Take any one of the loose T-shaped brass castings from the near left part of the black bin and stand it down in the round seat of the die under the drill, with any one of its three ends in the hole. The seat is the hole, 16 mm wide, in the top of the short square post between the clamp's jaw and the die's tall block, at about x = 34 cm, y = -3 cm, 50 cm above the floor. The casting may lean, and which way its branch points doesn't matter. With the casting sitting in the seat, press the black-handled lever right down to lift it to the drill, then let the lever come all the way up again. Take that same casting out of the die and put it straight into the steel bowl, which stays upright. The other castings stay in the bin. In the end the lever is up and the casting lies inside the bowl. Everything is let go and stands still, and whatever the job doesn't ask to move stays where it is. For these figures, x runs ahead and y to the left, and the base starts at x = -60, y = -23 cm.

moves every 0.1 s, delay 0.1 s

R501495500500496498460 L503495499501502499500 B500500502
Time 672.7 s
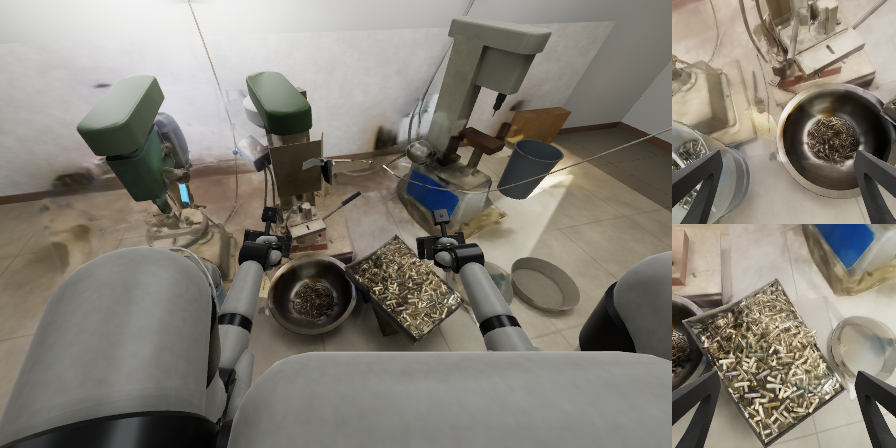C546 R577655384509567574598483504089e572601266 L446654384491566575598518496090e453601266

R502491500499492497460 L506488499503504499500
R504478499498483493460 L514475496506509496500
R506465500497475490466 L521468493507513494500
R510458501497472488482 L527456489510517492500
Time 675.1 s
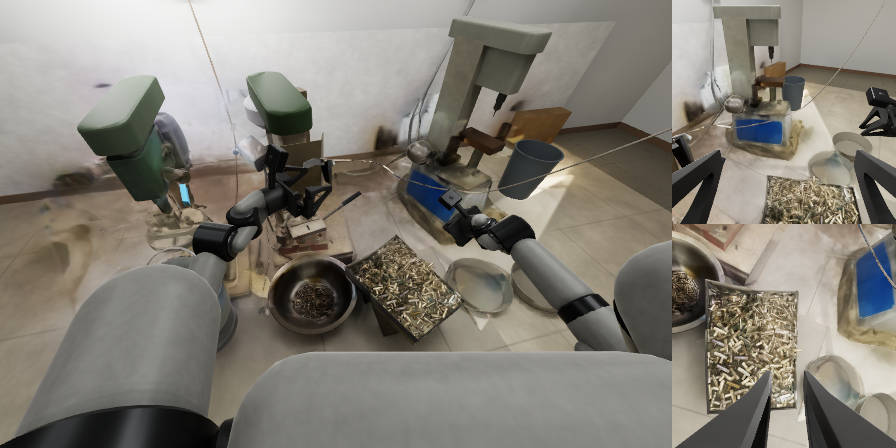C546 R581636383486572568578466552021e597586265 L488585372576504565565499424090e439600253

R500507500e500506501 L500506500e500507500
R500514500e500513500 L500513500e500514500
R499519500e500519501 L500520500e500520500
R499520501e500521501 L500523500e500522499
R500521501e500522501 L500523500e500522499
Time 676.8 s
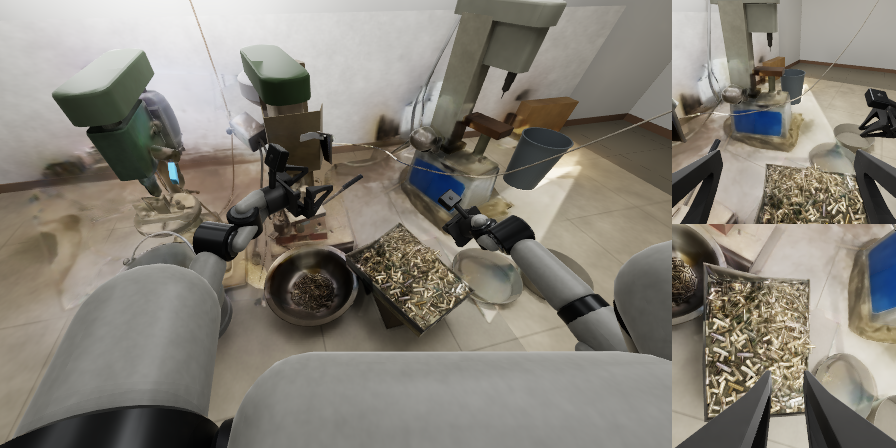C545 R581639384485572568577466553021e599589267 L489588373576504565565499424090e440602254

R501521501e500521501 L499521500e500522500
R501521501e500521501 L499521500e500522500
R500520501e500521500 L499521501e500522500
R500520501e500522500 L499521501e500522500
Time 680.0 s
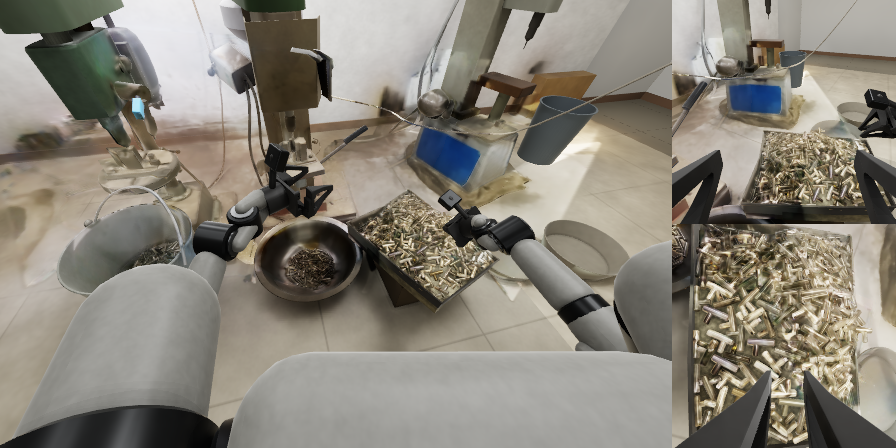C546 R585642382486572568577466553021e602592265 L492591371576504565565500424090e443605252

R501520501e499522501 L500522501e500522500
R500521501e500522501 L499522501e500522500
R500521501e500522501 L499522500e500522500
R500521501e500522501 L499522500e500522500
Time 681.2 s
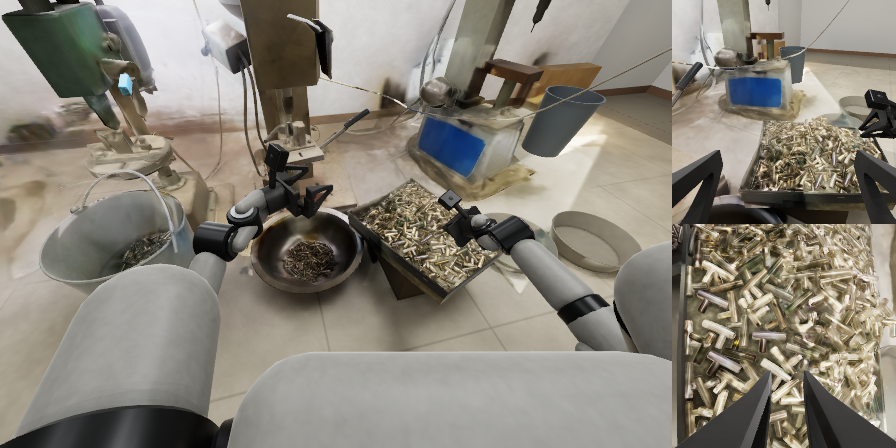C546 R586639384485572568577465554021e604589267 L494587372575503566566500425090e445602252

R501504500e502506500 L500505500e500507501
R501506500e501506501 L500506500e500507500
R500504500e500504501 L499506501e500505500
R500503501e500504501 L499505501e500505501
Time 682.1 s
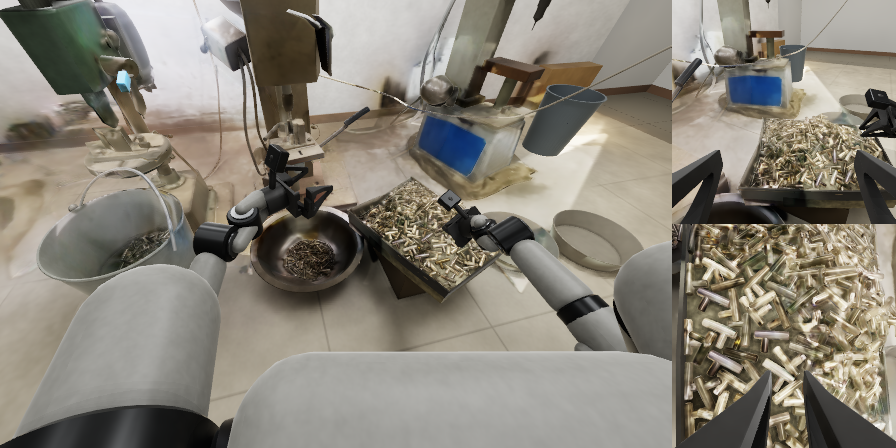C546 R587641383487572568578465552021e602590265 L494590373577503564564500423090e443603254

R501503501e500503501 L500505500e500504500
R500500501e500502501 L500503501e500503500
Re501502501 Le500502501
Re501502501 Le500502500
Re500502501 Le500502500
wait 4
R501507500e500507501 L500508500e500508500
R501514500e501514501 L500515500e500515500
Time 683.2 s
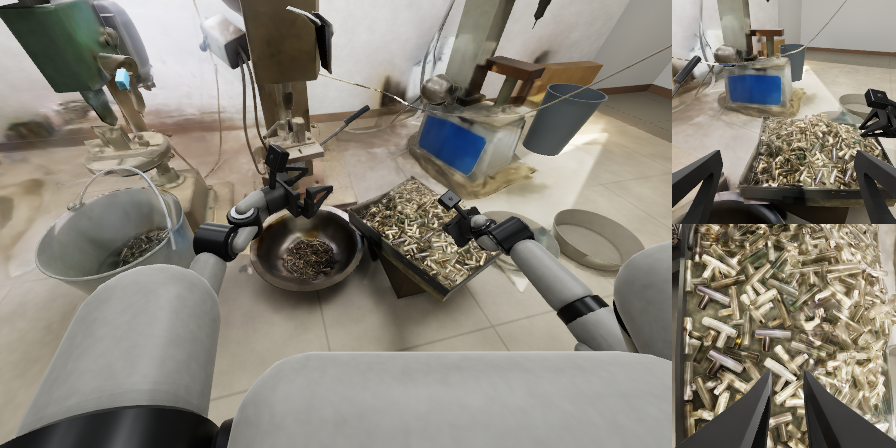C546 R587641383486572568578465552021e602591265 L494589373577503564564500423090e443604254

R501519500e500520501 L500520500e500520499
R501521501e500522501 L500522500e500522499
R501522501e500522501 L500522500e500522499
R501515501e500516500 L500517500e500516499
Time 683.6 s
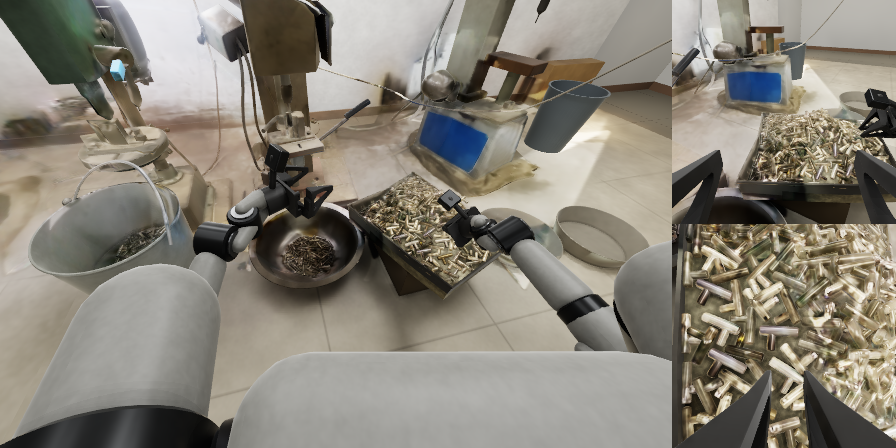C546 R585641384485572568577466554021e603589266 L493589372576504565565500424090e444603253

R501508501e500510500 L500510500e500510499
R501504501e500505500 L500505500e500506499
R501503500e501504500 L500504499e500505499
R501504500e501505500 L500505500e499505500
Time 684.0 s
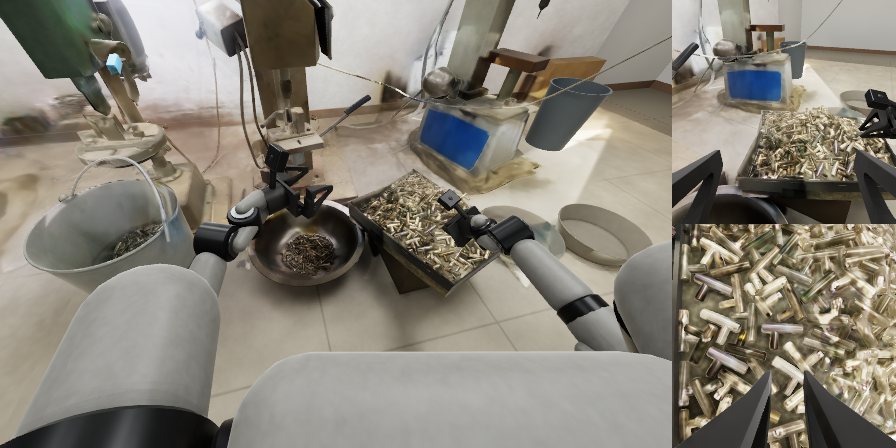C546 R580640384486572568578466552021e596590266 L488589374577503564564500423090e437604256

R501504501e501505500 L500505500e499506500
R501505500e501506500 L500505499e499507500
R501505500e501506500 L500505499e499507500
R501504500e500505500 L499504500e499505500
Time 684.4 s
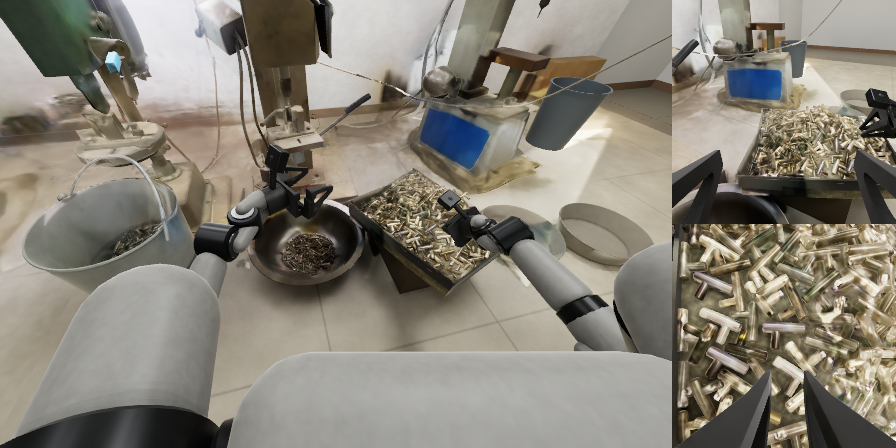C546 R580641384486572568578466552021e596590266 L488590374577504564564499423090e437604256

R501503501e501504500 L499503500e499504500
R501503500e501505500 L500503499e499505500
R501504500e502505500 L500504499e499506500
R501505500e502506500 L500504499e499507500
R501505501e501506500 L499505500e499507500
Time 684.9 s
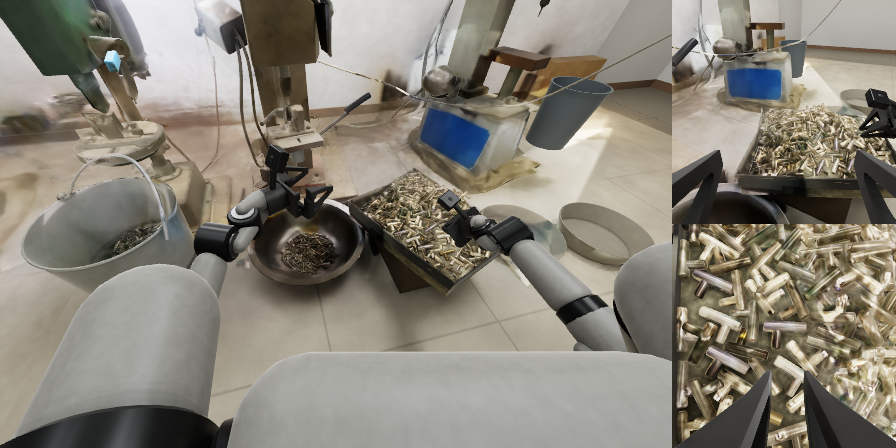C546 R580642384486572568578466552021e596590266 L488590374577504564564499423090e437604256

R502504501e500505500 L499504500e499505500
R501502501e501504500 L499504500e499504500
R501503500e502504500 L500503500e498505500
R502503501e502505500 L500503499e498506500
R502504501e502506500 L500504499e498507500
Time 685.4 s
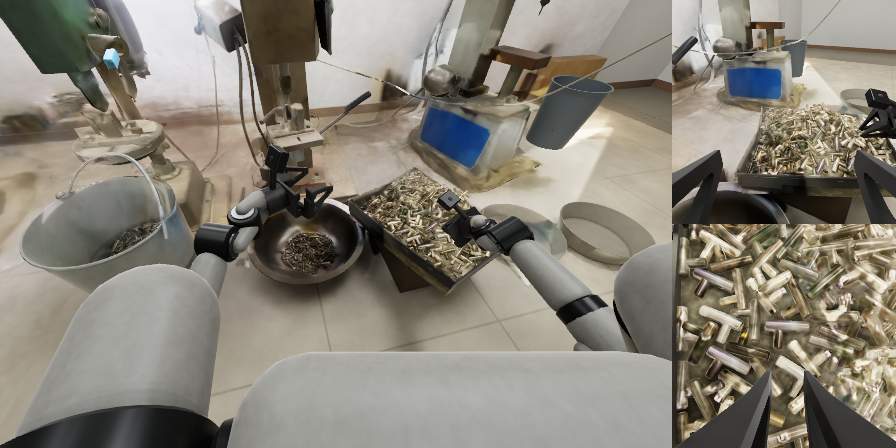C546 R585639383486572568578466552021e600588265 L492587373577504564564499423090e441601255

R501505501e501506500 L499506500e499507500
R501503500e500503500 L499504500e499504500
Re501502500 Le499502500
Re501502500 Le499502500
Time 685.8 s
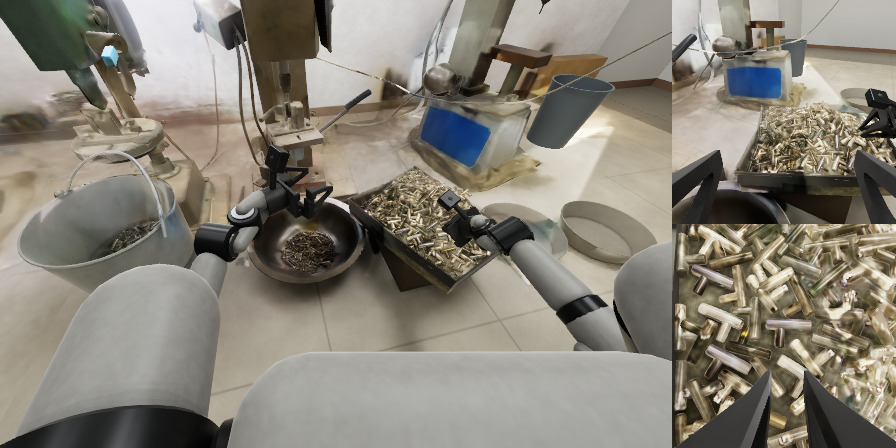C546 R585638383487572568579466552021e599588265 L492587373577503564564499423090e441601255

Re501502501 Le499502500
Re501502501 Le499502500
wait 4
R499505504
R498510508499501501500
R496519514499502502500
R491524520499502503500
R491523517500502503500
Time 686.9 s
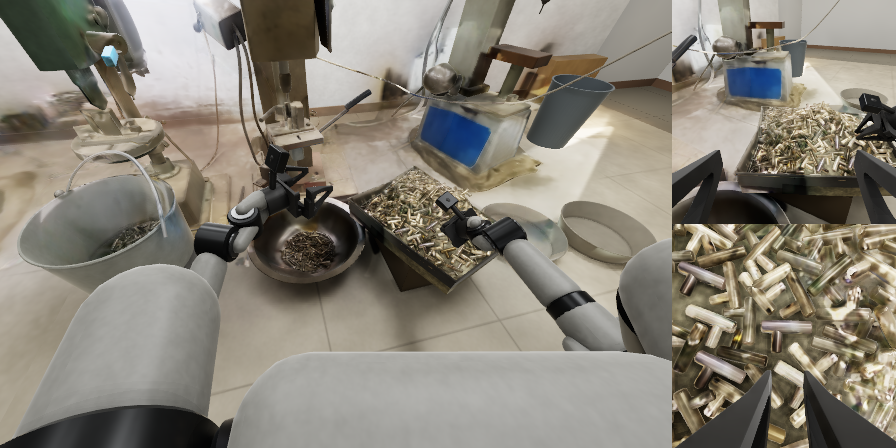C546 R585645387487573567580468550021e596588269 L492587373577503564564500423090e441601255

R493516514
R496513509
R497514506
R497512505
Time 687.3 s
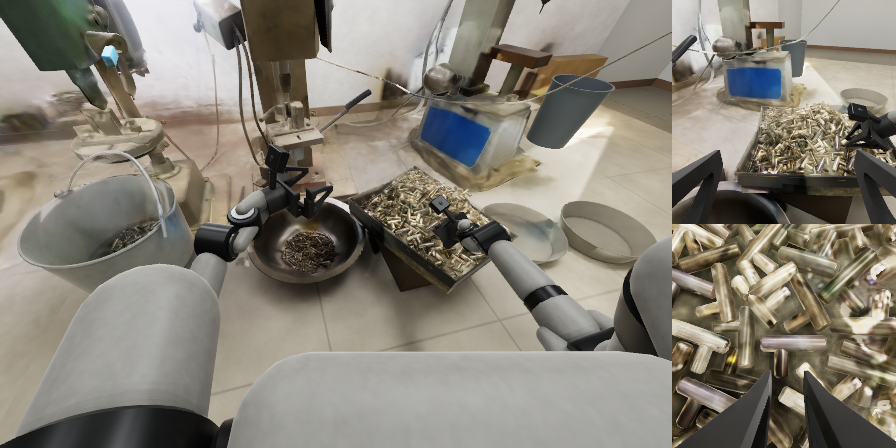C546 R583651391486572568582469549021e591590274 L492587373577503564564500423090e441601255

R497510504
R498507503
R498506503
R499504502
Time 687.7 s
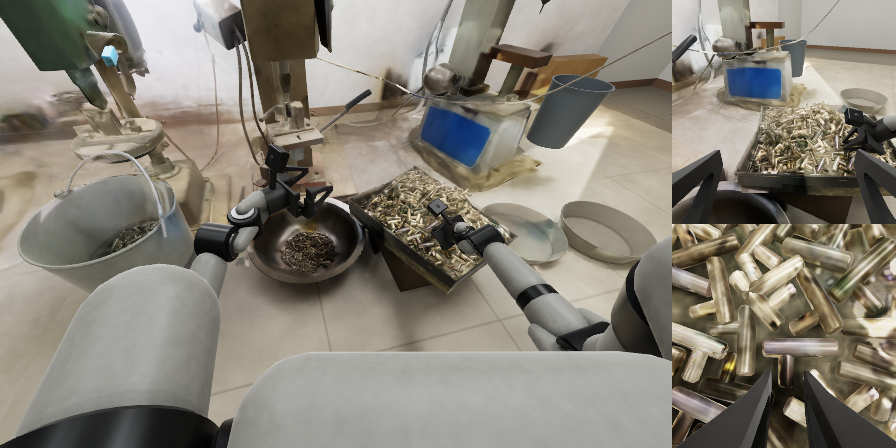C546 R583654392486572568582469549021e589590276 L492587373577503564564500423090e441601255

R499503500
R499503500
R499503500
R499503500
R499503499
R499503499
R499503500
R500503500
R500503499
R499503499
R499503499
R500503499
R499502501
R497502503
R497502502499500500479
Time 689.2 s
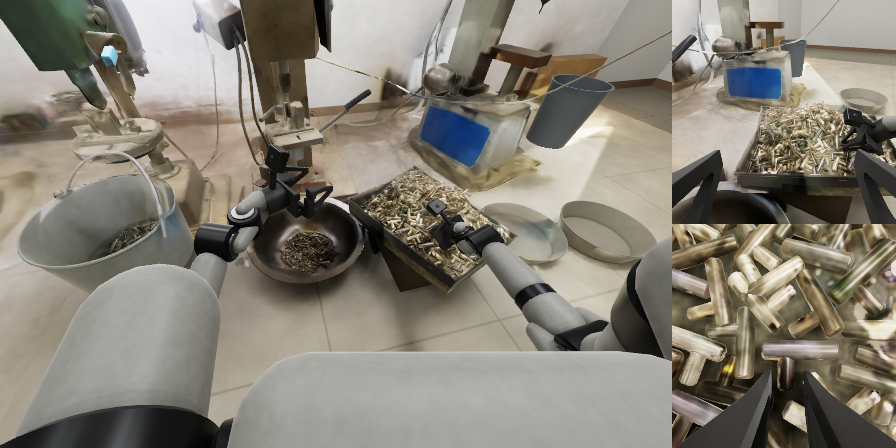C546 R583654393486572568582469549020e588590276 L492587373577503563564500423090e441601255

R498503501499500500480
R498503500499500500490
R499503500499500500490
R499503499499499500491
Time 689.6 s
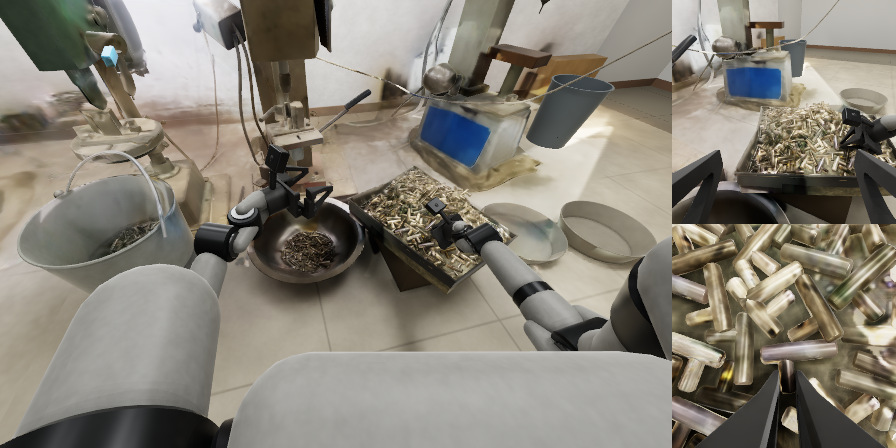C546 R582654393486572568582469549010e588590277 L492587373577503564564500423090e441601255

R499503499
R499503499
R499503499
R500503498
R499497498
R499490497
R498479493500500501491
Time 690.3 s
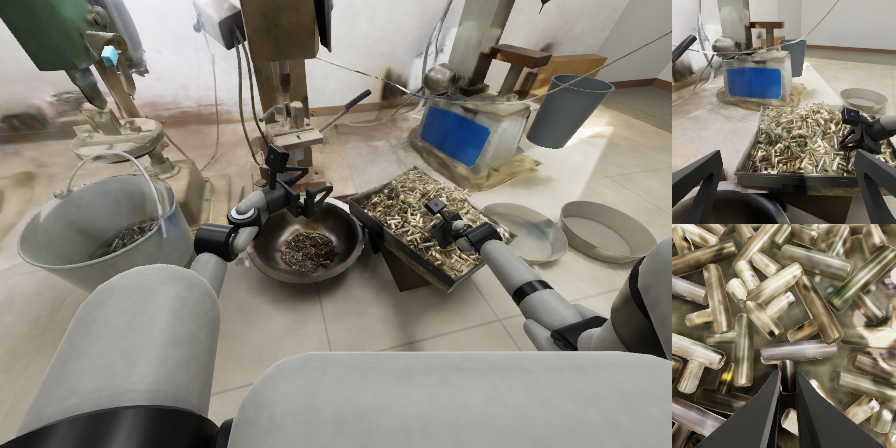C546 R582653393487573567581469549010e589589276 L492587373577503564564500423090e441601255

R499465493
R500457492503500501491
R503454491504500501491
R503466492
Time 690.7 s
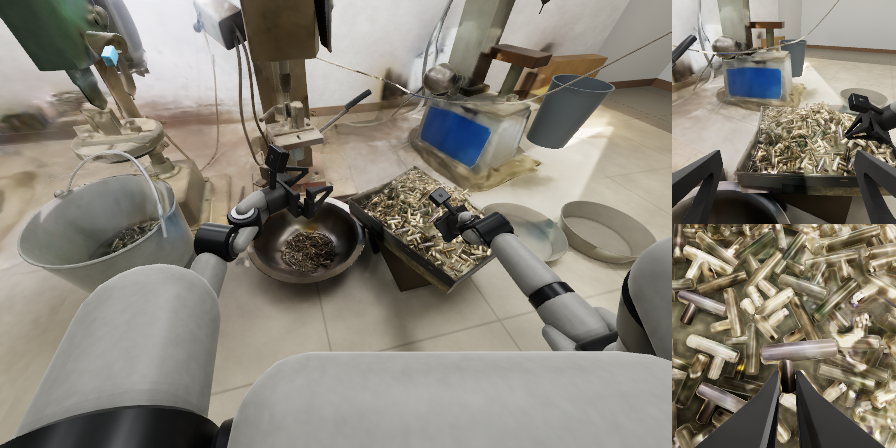C546 R581637390486570570582469549010e594589272 L492587373577503564564500423090e441601255

R502480494
R500492496
R498494499
R499497500
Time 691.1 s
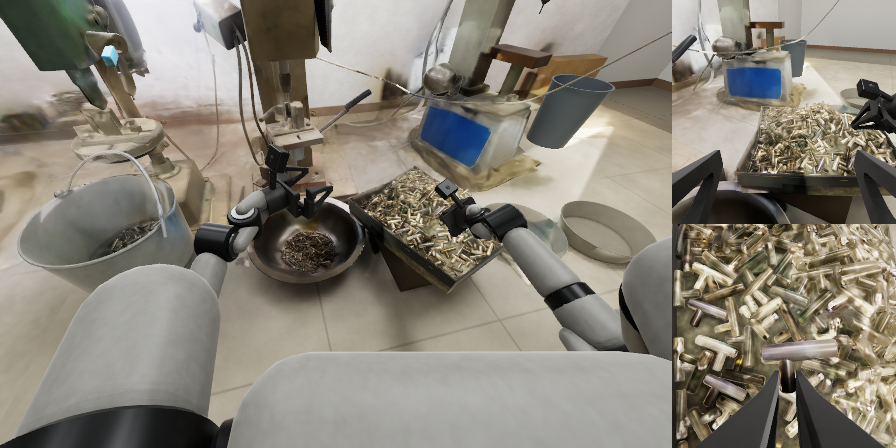C546 R582633388486570570582468548010e597588269 L492587373577503564564500423090e441601255

R498497501
R499497501
R499497500
R499497501
hold
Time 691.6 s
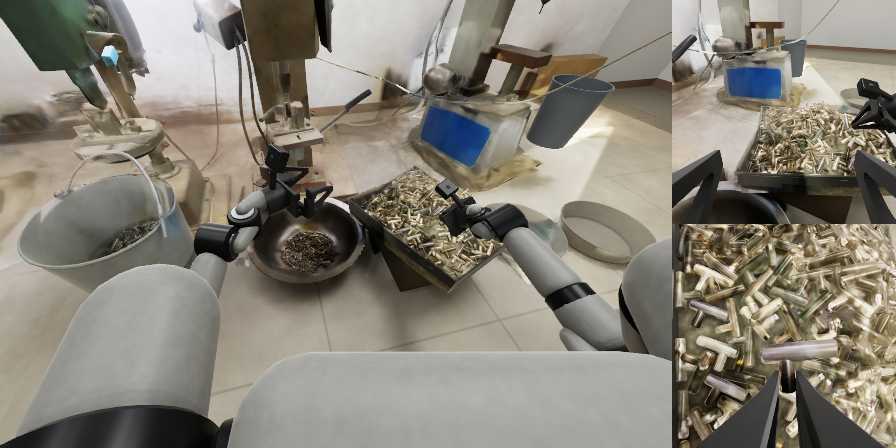C546 R582633388486570570582469548010e597588269 L492587373577503564564500423090e441601255

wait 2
R498500500e500501499
R492497501502499503491e500501499
R482493503504498506491e500501500
R474488506506497508491e500501501
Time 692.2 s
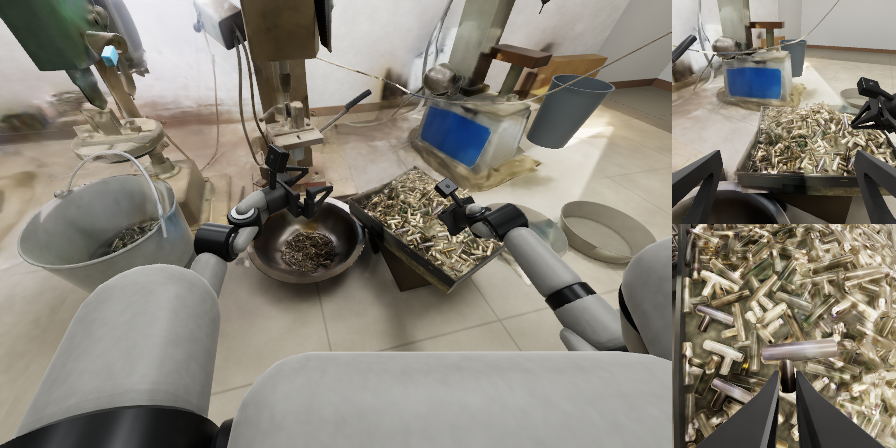C546 R578631388481568571583472549010e597588269 L492587373577503564564500423090e441601255

R468484506507496510491e499500501
R461478506508495513491e499500502
R458471507509495515491e499499502
R456466506509496518491e499499503
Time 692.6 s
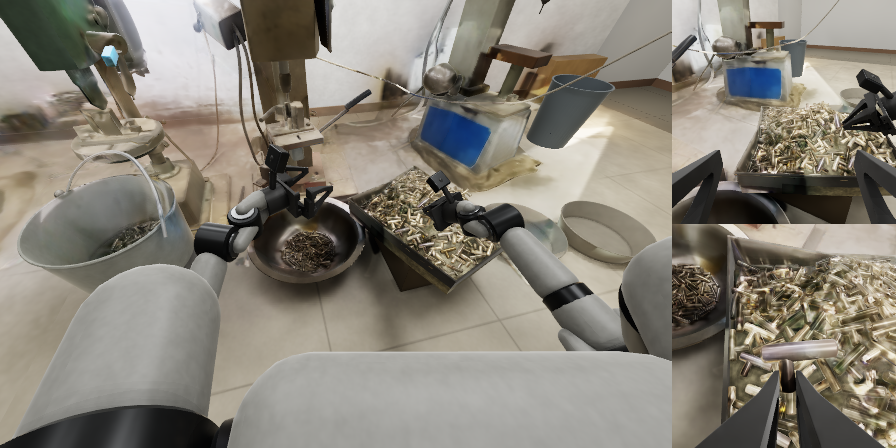C546 R563624390464556574583483553010e597587269 L492587373577503564564500423090e441601255

R454460505510497521491e499499503
R455455503510498523491e499499503
R458451501509499525491e499499503
R464449500508500526491e499499503
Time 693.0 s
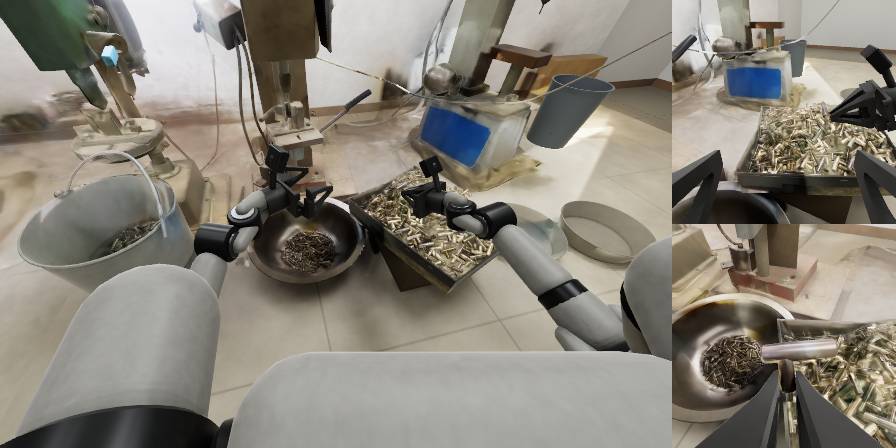C546 R545607391446531578583505555010e597587270 L492587373577503564564500423090e441601255

R470447500507502528491e499498504
R476448499505504530491e499498504
R484450498502505530491e499498503
R491454499499505530491e500499503
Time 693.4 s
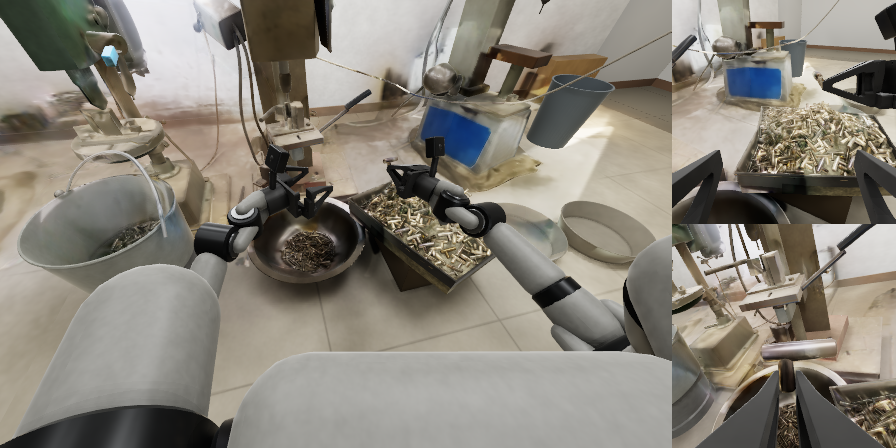C546 R534586390442501581576536554010e596586271 L492587373577503564564500423090e441601255

R498460500497507530491e500498503
R502468501494508530491e499498503
R506476501491507529491e499499503
R509484502489507528491e500499503
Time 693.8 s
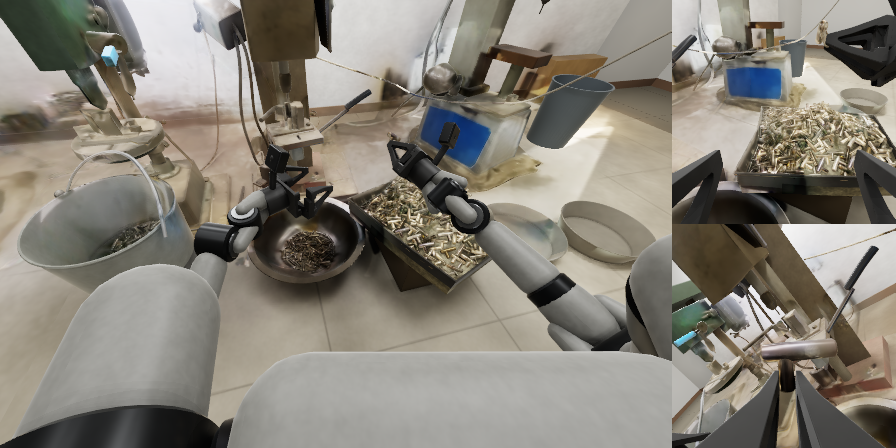C546 R535572391453484587557570544010e596586272 L492587373577503564564500423090e441601255

R509491503487508527491e499498503
R508500502485507525491e499498503
R508505502485506522491e500499502
R506510500484506520491e500499502
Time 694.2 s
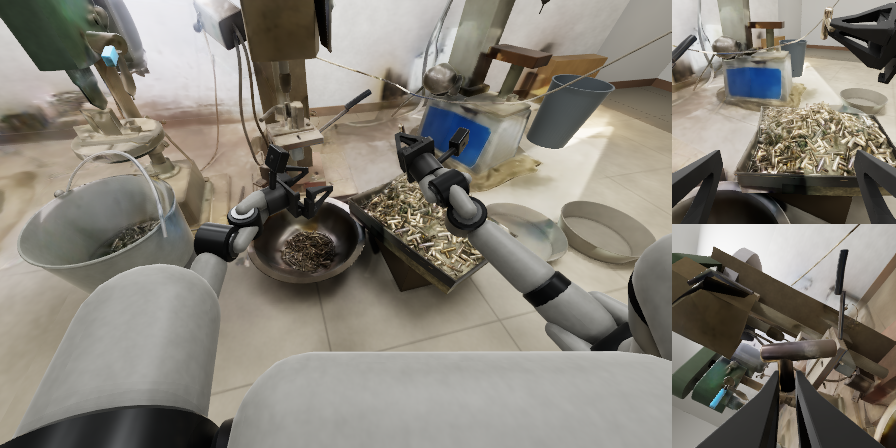C546 R538570392468486594530593524010e596585273 L492587373577503564564500423090e441601255

R504515499483505518491e500499502
R501516498484503516491e500499502
R500517498485503513491e500499502
R498516496487502510491e500499502
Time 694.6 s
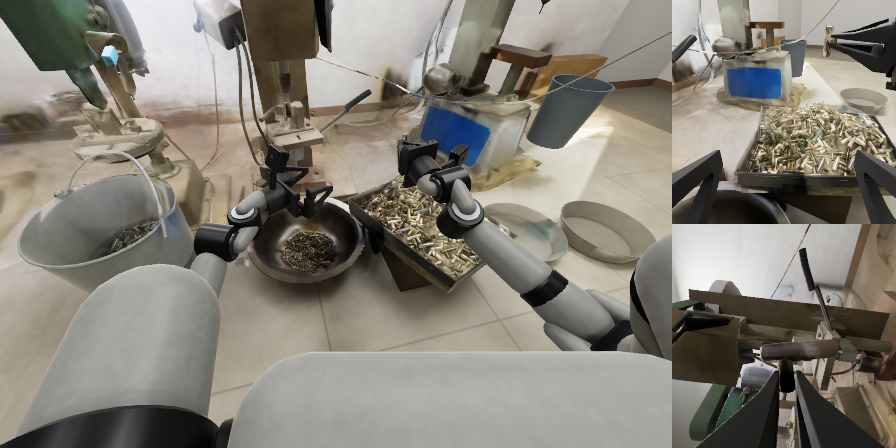C546 R540576391476500597507600501010e596585273 L492587373577503564564500423090e441601255

R497514496489501508491e500500501
R498510497492501506491e500500501
R498507497495501503491e500500501
R497504498e500500501
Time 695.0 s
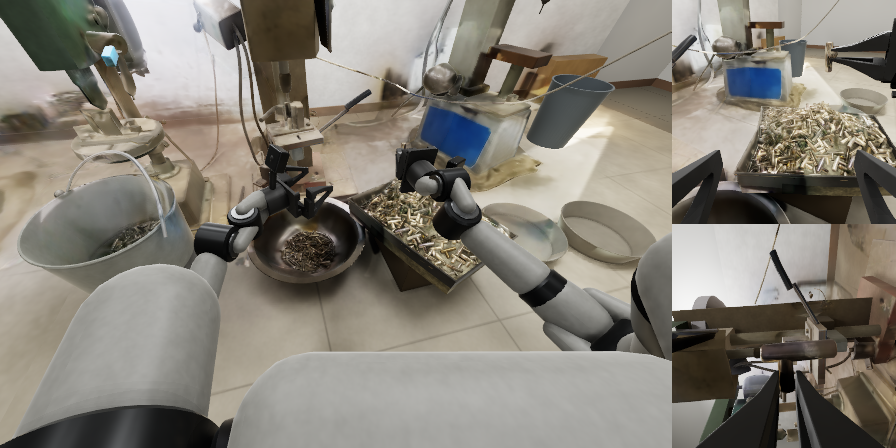C546 R539579390477508597497600491010e596584274 L492587373577503564564500423090e441601255

R498503499
R499502499
R500502499
R499502499
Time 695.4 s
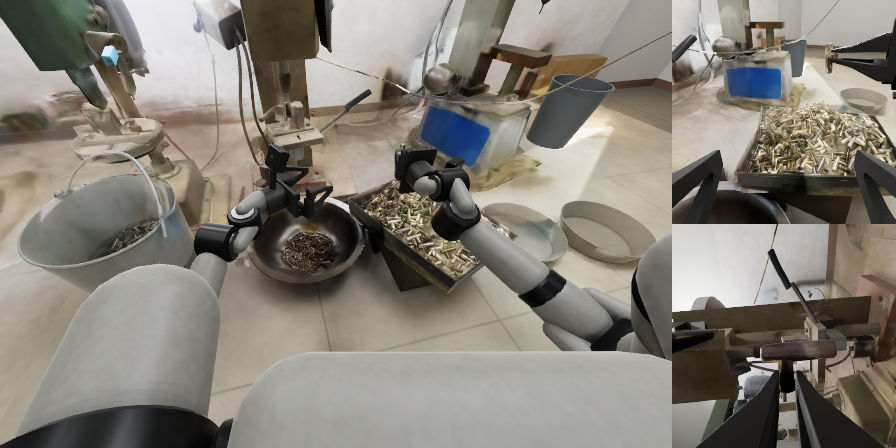C546 R539580390477508597497600491010e596584274 L492587373577503564564500423090e441601255

R499502500
hold
B505499506
B510497511
B514496515
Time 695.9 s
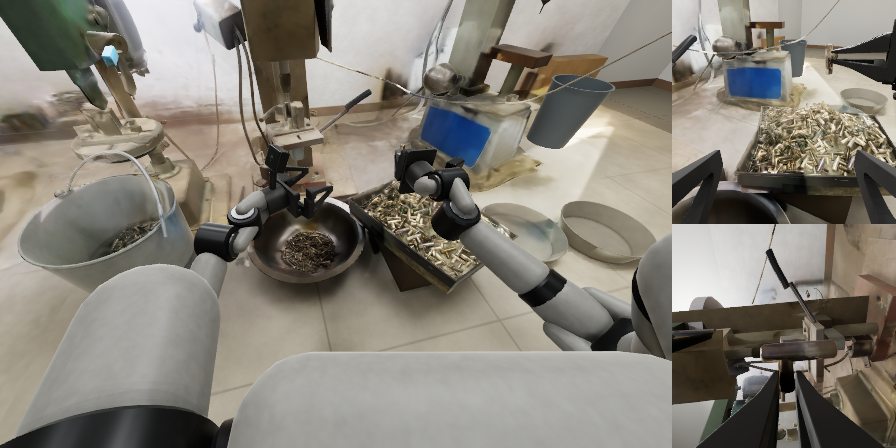C546 R538580390476509597498599490010e596584276 L492587373577503564564500423090e441601255

B518495517
B519494518
B519494518
B519494518
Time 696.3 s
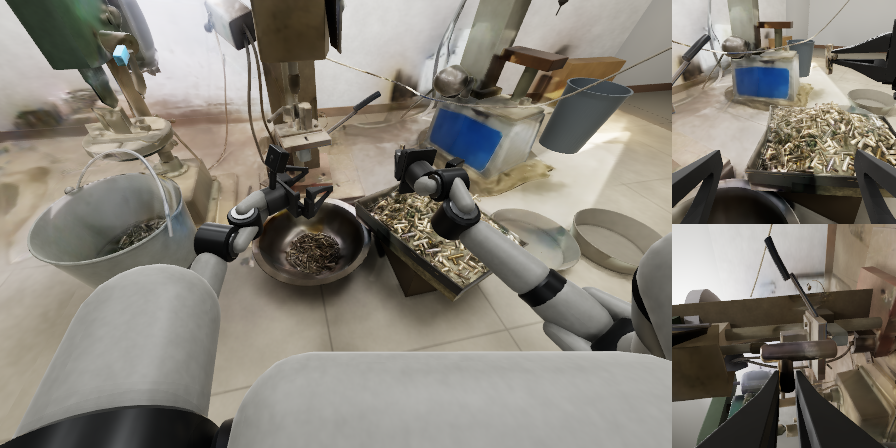C546 R535580388475509596498599490010e594585274 L488587371576503565565500424090e440601252

B519494518
B519494518
B519494518
B519493518
